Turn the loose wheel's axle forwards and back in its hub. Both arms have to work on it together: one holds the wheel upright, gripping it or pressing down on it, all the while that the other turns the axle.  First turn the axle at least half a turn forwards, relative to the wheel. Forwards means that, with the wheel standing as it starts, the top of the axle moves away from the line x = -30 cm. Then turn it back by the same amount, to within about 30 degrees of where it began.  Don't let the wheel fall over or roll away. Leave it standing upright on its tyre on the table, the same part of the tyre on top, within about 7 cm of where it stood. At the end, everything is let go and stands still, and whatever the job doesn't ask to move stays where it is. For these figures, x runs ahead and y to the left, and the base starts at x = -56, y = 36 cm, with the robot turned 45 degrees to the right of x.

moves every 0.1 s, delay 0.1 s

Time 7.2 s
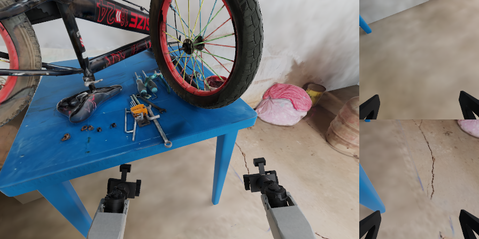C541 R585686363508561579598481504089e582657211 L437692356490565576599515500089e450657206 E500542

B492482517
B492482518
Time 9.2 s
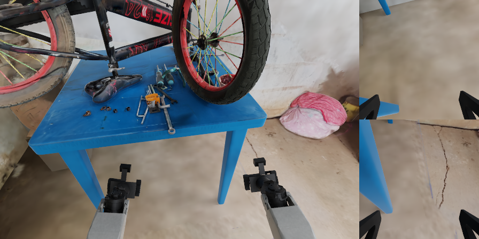C541 R591683364508561579598481505089e588654212 L443689356490565576599515501089e457654207 E500542

B494482518
B494482518
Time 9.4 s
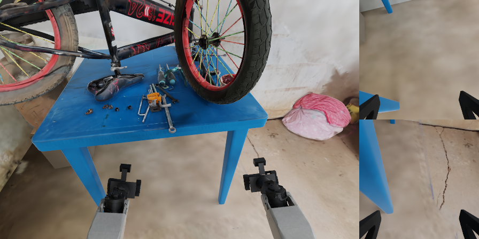C541 R586687367508561579598481504089e582658215 L438693361490565576599515500089e450658211 E500542

B494481518
B494481518
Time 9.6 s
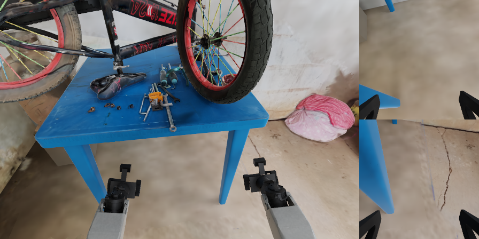C541 R585685363509561579598481503089e580656212 L437690359491565576599515499089e448656209 E500542

B494481518
B494481518
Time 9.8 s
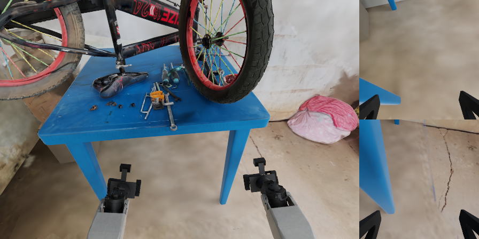C541 R589688366507561579598481505089e586658214 L441693358490565576599515501089e455658209 E500542

B494481518
B494481518
